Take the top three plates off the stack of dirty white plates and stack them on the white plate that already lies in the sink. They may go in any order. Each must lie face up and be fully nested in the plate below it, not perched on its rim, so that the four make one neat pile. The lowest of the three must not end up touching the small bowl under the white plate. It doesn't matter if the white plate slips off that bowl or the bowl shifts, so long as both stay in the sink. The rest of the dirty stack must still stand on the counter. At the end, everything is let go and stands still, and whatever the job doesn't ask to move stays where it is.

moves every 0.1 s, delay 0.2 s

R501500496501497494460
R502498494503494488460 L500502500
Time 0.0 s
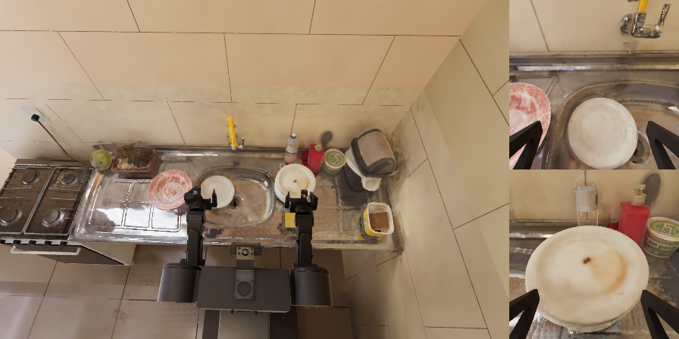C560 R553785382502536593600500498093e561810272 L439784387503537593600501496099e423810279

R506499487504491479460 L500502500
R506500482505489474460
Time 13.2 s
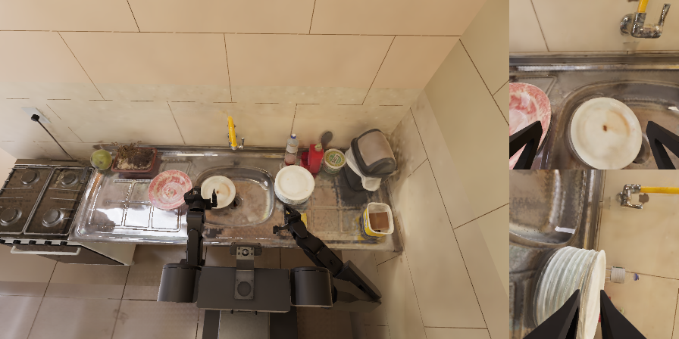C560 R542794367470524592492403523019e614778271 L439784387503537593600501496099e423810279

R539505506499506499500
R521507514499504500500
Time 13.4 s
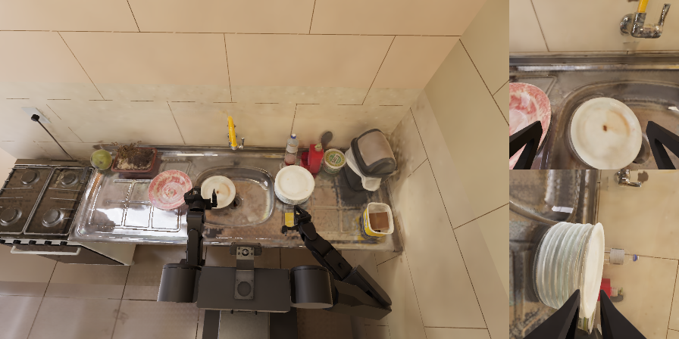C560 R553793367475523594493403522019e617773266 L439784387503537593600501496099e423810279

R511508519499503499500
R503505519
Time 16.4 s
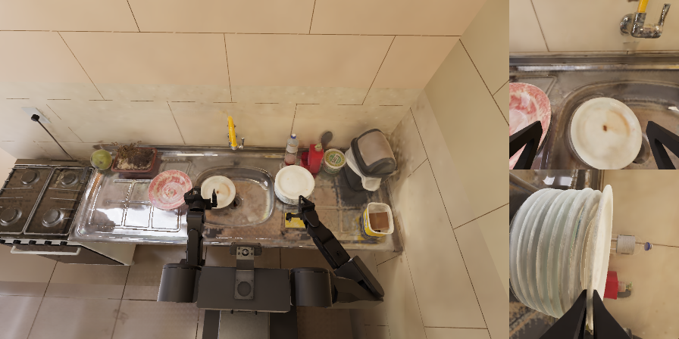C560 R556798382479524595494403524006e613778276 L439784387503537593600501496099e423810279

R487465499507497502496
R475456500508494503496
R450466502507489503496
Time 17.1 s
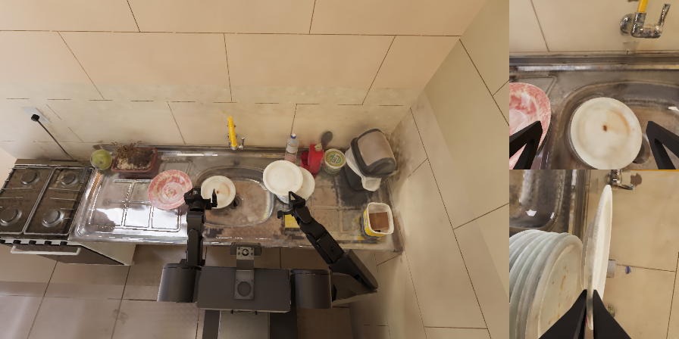C560 R533789383463519591492402517005e607783286 L439784387503537593600501496099e423810279

R430503511503484501496
R432516514500483500496
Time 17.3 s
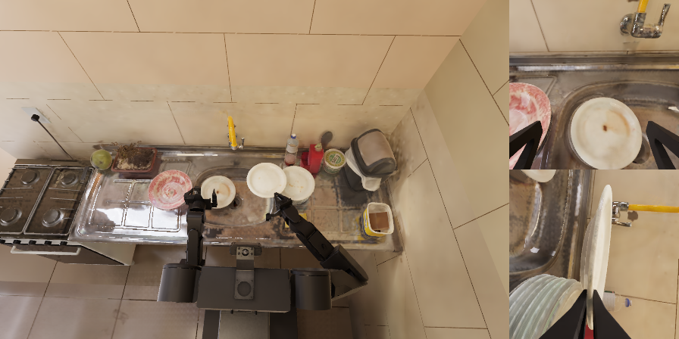C560 R518790384451518585490402516005e601787294 L439784387503537593600501496099e423810279

R434523515499483498496
R438527519499484498496
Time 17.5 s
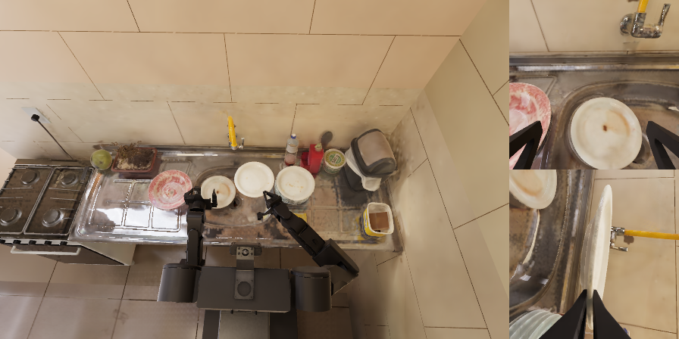C560 R501795387438519576487402515005e592789304 L439784387503537593600501496099e423810279

R438528520499483498496
R441528521500484497496
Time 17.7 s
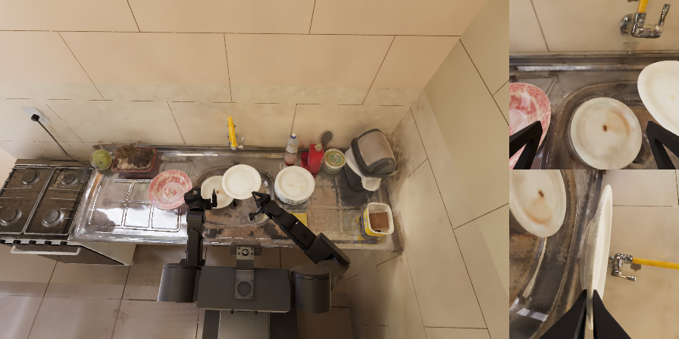C560 R491799389431520570485402514005e586790310 L439784387503537593600501496099e423810279

R444528521500485497496
R457527517499489498496
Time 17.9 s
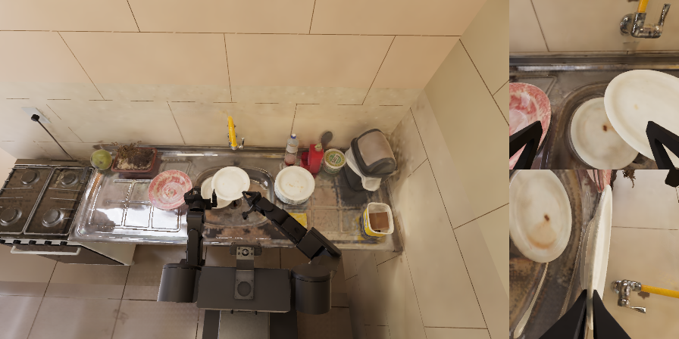C560 R479806393423522560482403513005e578790318 L439784387503537593600501496099e423810279

R468526515499493498496
R484527510500496499496
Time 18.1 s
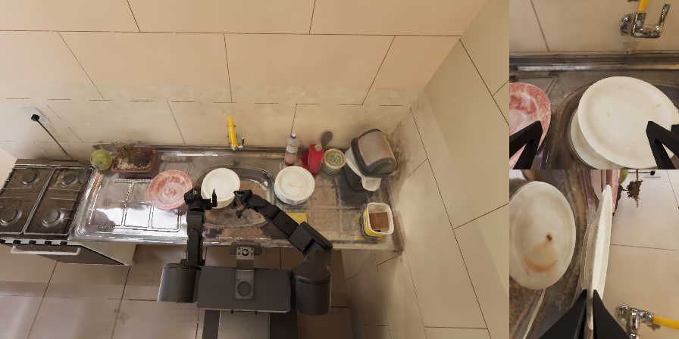C560 R469811396418524552479403512005e570789323 L439784387503537593600501496099e423810279

R492528507
R497520505
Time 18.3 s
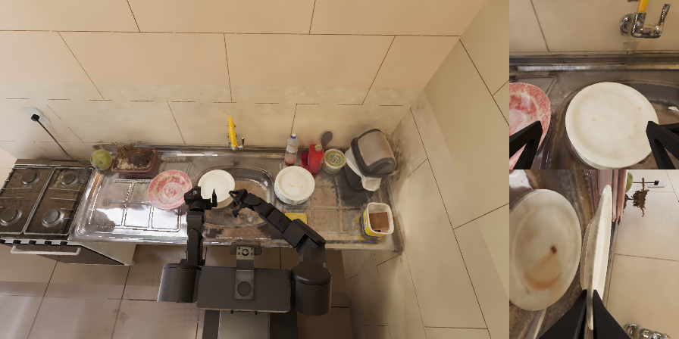C560 R466817397416524549478403511005e565789326 L439784387503537593600501496099e423810279

R497512502
R495502498
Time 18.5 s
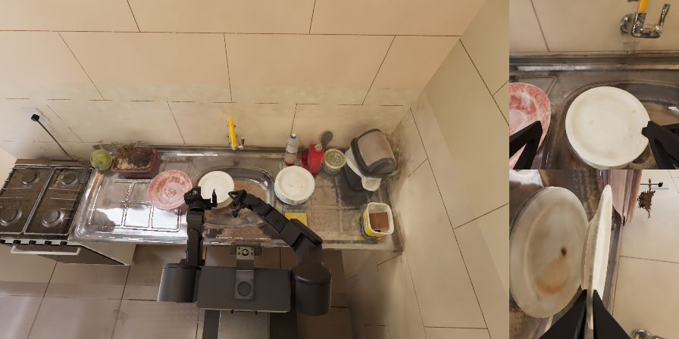C560 R466823399417526550477403512005e563790327 L439784387503537593600501496099e423810279

R494497497
R493494496
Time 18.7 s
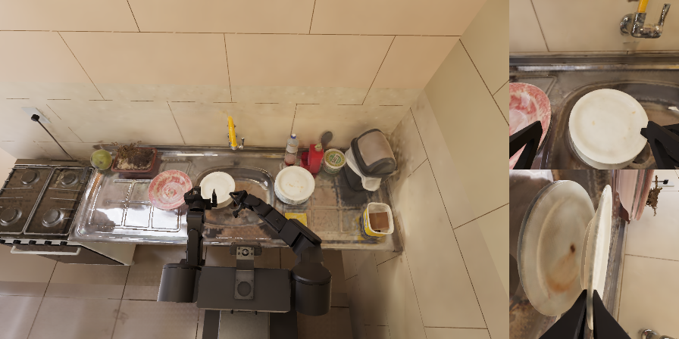C560 R467824399417526550477403512005e563790327 L439784387503537593600501496099e423810279

R493494496
R493494496
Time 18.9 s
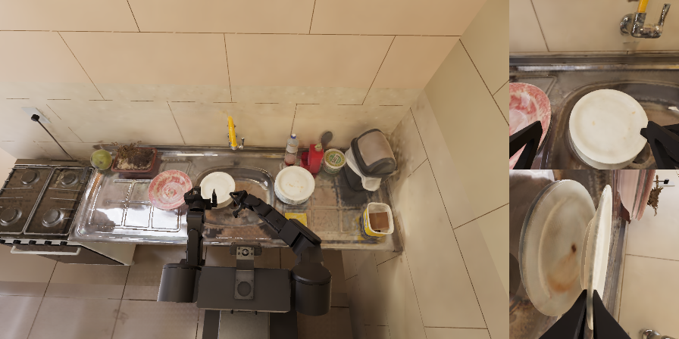C560 R466824399417526550477403511005e562790327 L439784387503537593600501496099e423810279

R493494496
R494494497
R496495498
R498496499
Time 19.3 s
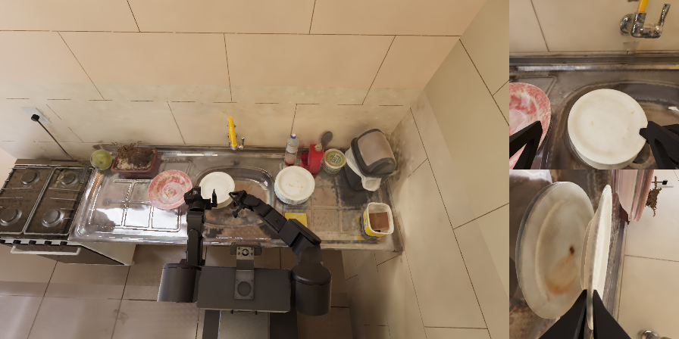C560 R465823399417525549478403511005e562790327 L439784387503537593600501496099e423810279

R499498500
hold
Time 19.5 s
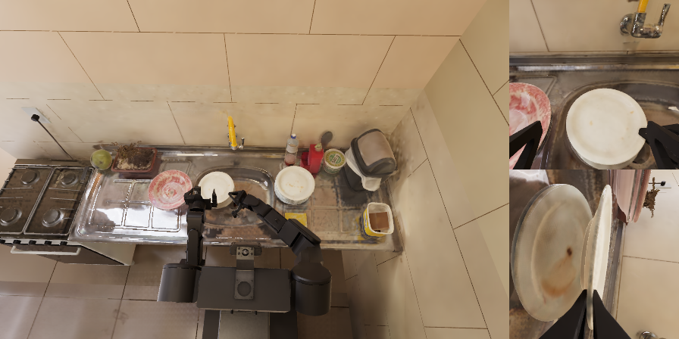C560 R465823399416525549478403511005e562790327 L439784387503537593600501496099e423810279

hold
hold
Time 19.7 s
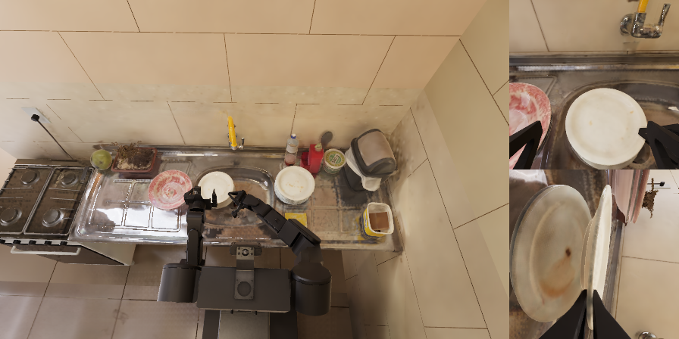C560 R465822399416524549478403510005e562790327 L439784387503537593600501496099e423810279

hold
R500507501
R500514502501500499496
R501521503
R504524502
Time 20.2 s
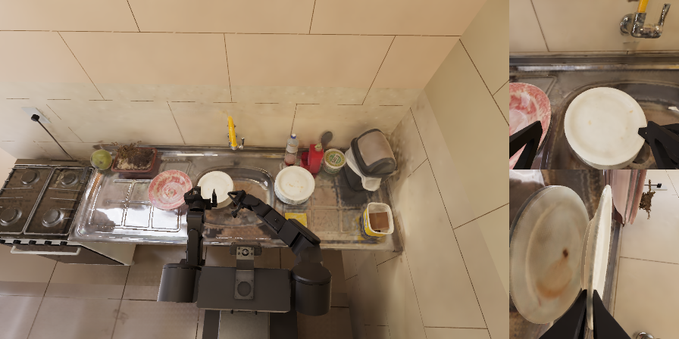C560 R464823399416522549479403508005e560790327 L439784387503537593600501496099e423810279

R504521501
R503518500
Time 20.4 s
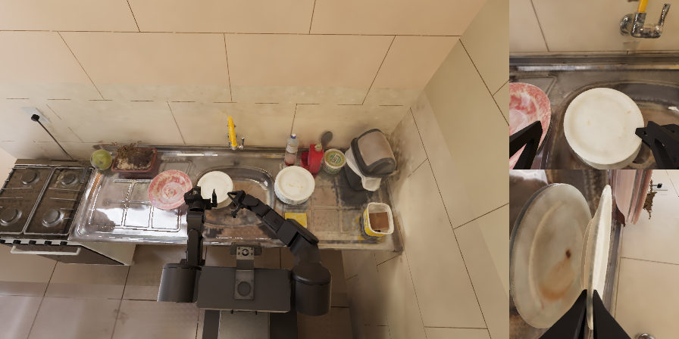C560 R464826400416523550479403508005e559790327 L439784387503537593600501496099e423810279

R504510498499500498540
R507506497500500498540
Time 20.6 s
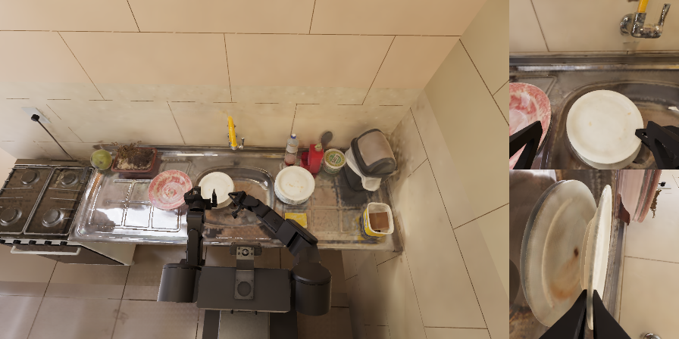C560 R465828400416523550478403509005e558791327 L439784387503537593600501496099e423810279

R507505497500500499537
R507507497499500499516
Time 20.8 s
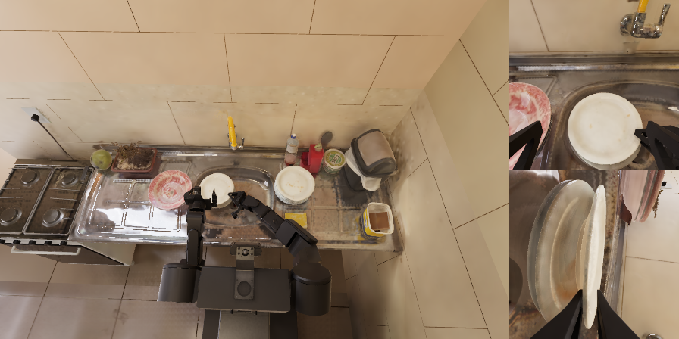C560 R464827400416522549479403508039e558791327 L439784387503537593600501496099e423810279

R508511499498500498505
R509510499498501497500
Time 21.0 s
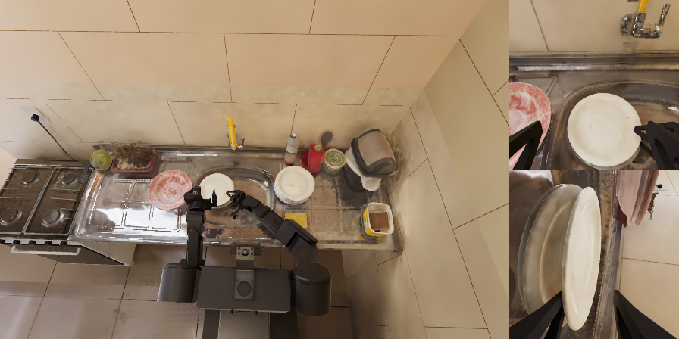C560 R463827399415521549480402507049e558791327 L439784387503537593600501496099e423810279

R509510500498501497500
R508509500
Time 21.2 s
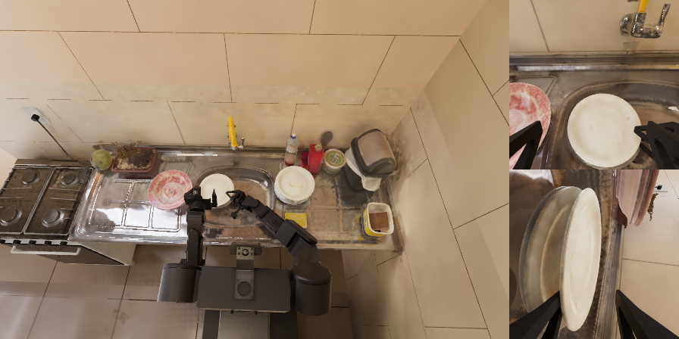C560 R464827399415522549479403508049e559791327 L439784387503537593600501496099e423810279

R507508501
R505507501
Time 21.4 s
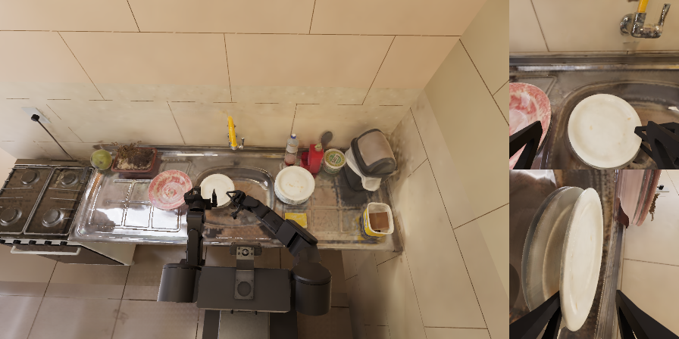C560 R464827399416523549478403508049e559791327 L439784387503537593600501496099e423810279

R504506500
R503505500
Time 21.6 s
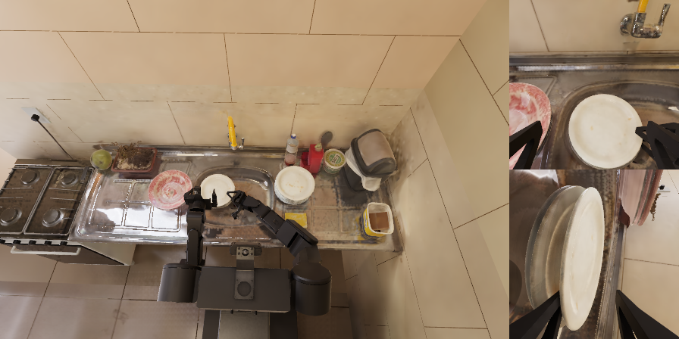C560 R464828399416523548478403508049e559791327 L439784387503537593600501496099e423810279

R502503500
hold
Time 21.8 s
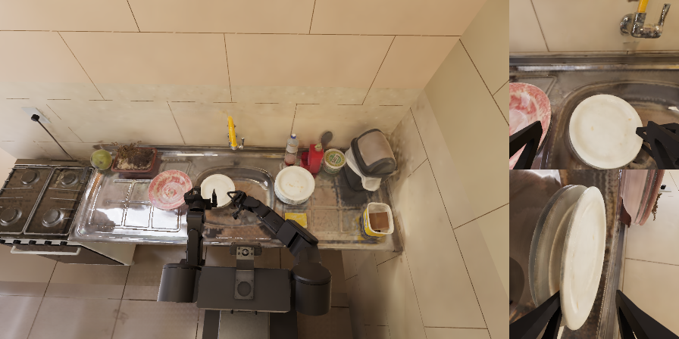C560 R465828399416524549478403508049e559791327 L439784387503537593600501496099e423810279

hold
hold
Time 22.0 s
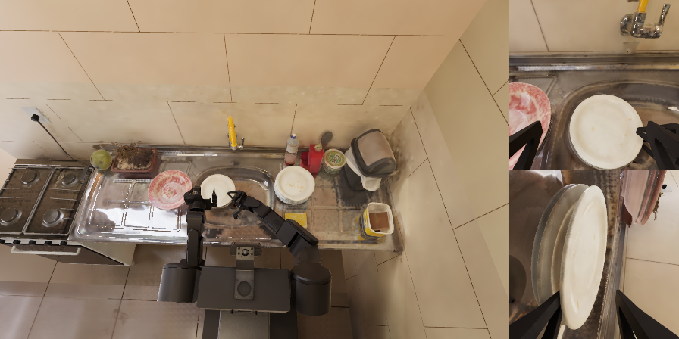C560 R465829399416524549477403508049e559791327 L439784387503537593600501496099e423810279

R500501500500500500520
R500501500500500500520
R500501500500500500512
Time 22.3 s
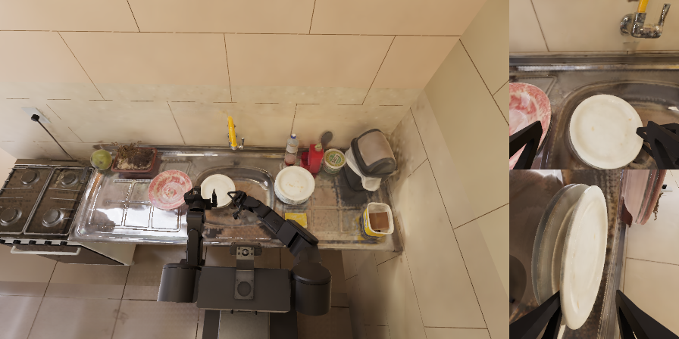C560 R465829399416524549477403508062e559791327 L439784387503537593600501496099e423810279

hold
hold
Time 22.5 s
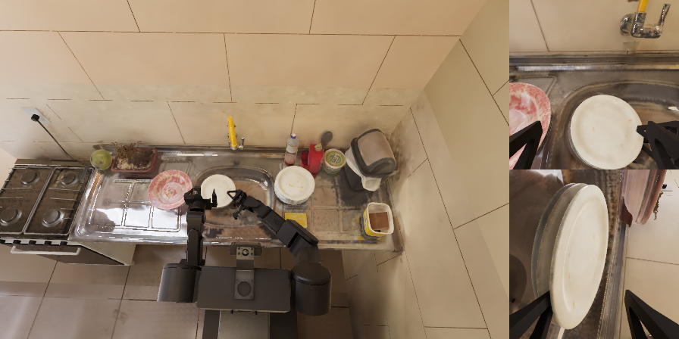C560 R465829399416524549478403508068e559791327 L439784387503537593600501496099e423810279

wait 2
R505499497
R509498495
R515497491
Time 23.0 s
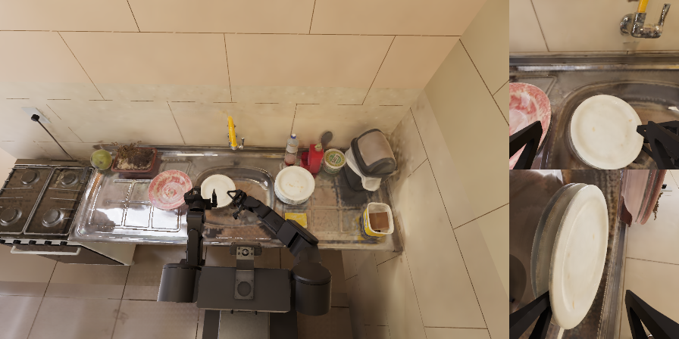C560 R465829399416524549477403508068e560791326 L439784387503537593600501496099e423810279

R517495490
R519484490500501501500
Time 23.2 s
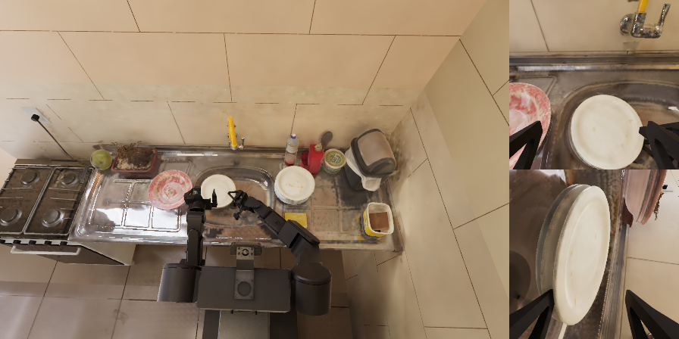C560 R468829397416525548476403508068e563791325 L439784387503537593600501496099e423810279

R518472490501502502500
R519454488502505503460
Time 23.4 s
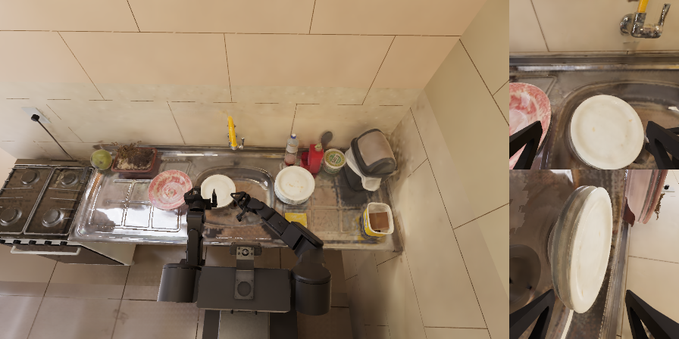C560 R473830395417527549475404511068e567791323 L439784387503537593600501496099e423810279

R522445486502508504460
R531438480503510505465
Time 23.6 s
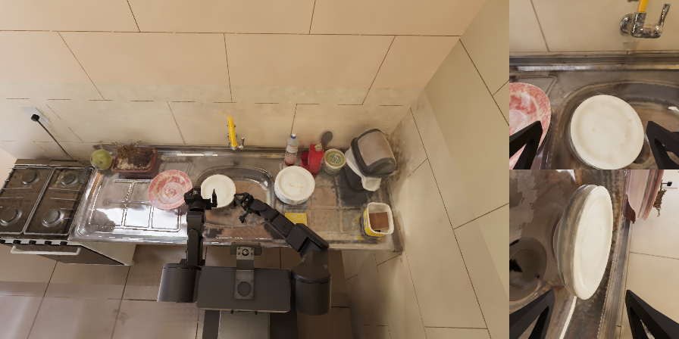C560 R478825394420529553474404513056e574791320 L439784387503537593600501496099e423810279

R539439477503513505485
R547449471503515504500
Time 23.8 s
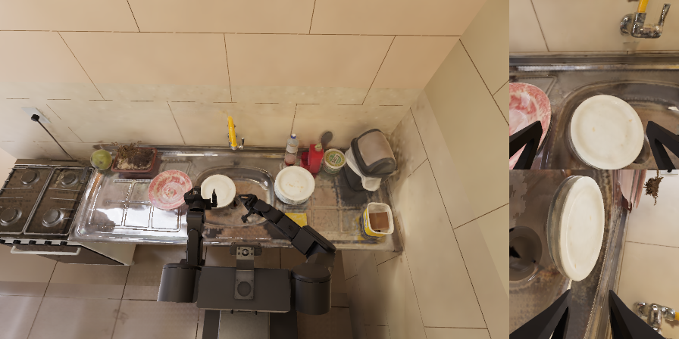C560 R484816391425528560476404515021e581790315 L439784387503537593600501496099e423810279

R552460468502516504500
R554469466502516504500
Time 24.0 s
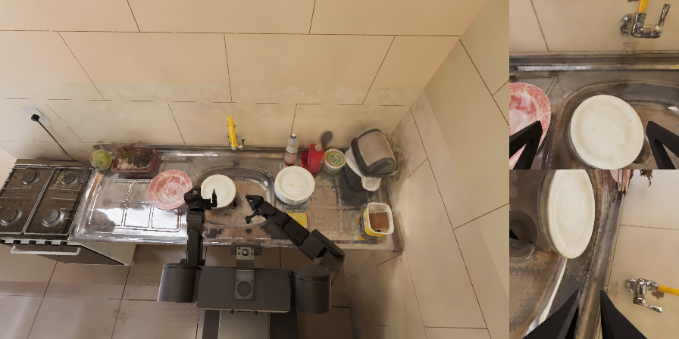C560 R495808386433527570479404517019e589789308 L439784387503537593600501496099e423810279

R557474467502517503500
R558477470501517503500
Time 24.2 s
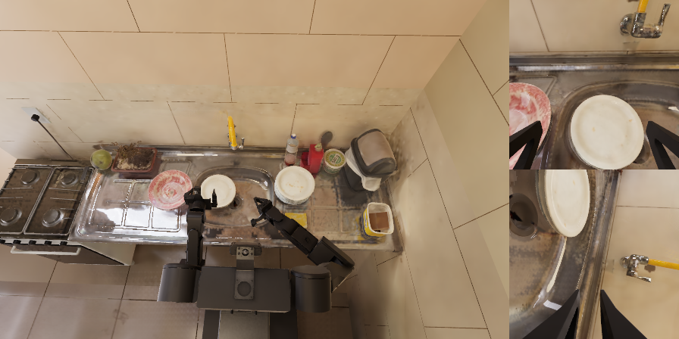C560 R509803378445526580483403519019e599788295 L439784387503537593600501496099e423810279

R560477473501516503500
R563480481502514502500
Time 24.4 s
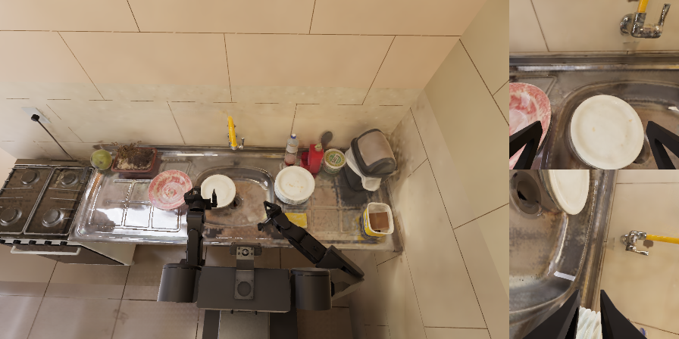C560 R518802373453526585486403522019e604786288 L439784387503537593600501496099e423810279

R565484488502513501500
R563490495501512500500
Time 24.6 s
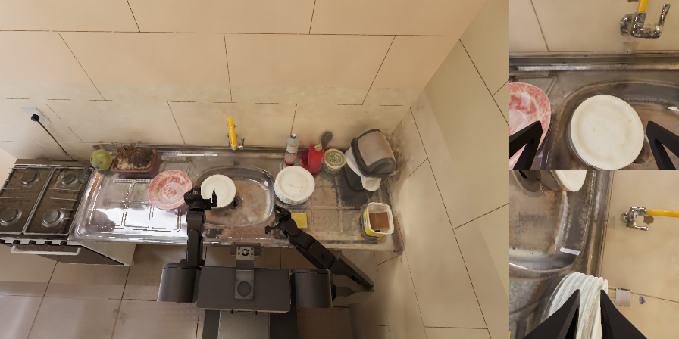C560 R531799369462525589490403522019e610781279 L439784387503537593600501496099e423810279

R557493499500509500500
R544495504500507501500
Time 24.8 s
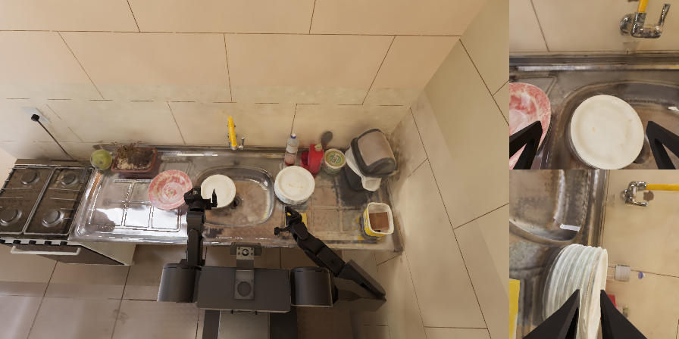C560 R546798367472525593493403524019e617773271 L439784387503537593600501496099e423810279

R535498509501506499500
R518502515501504500500
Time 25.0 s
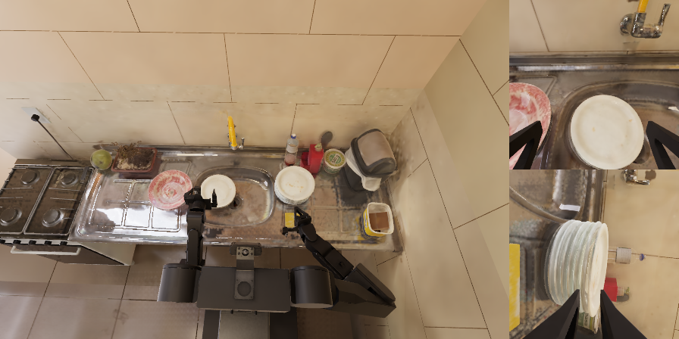C560 R553797367475525594493403524019e619770269 L439784387503537593600501496099e423810279

R507504519
R501501519
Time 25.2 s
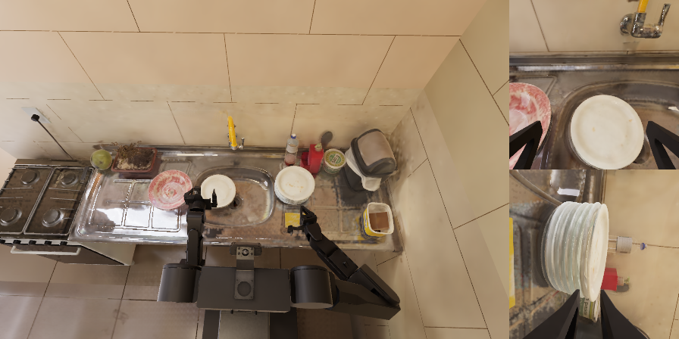C560 R557798368478525594493403524019e620768268 L439784387503537593600501496099e423810279

R497495518
R497495511
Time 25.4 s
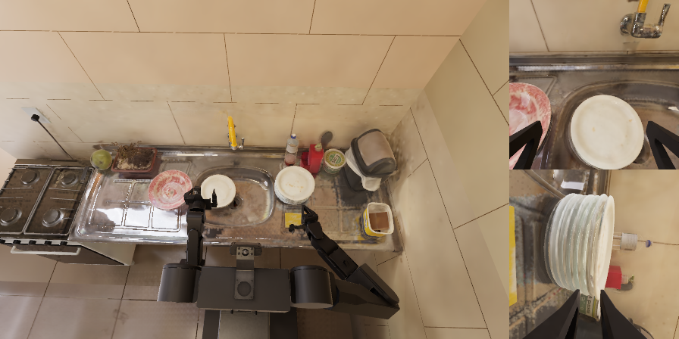C560 R559799371479525594493403524019e620769269 L439784387503537593600501496099e423810279

R497495507
R497495504
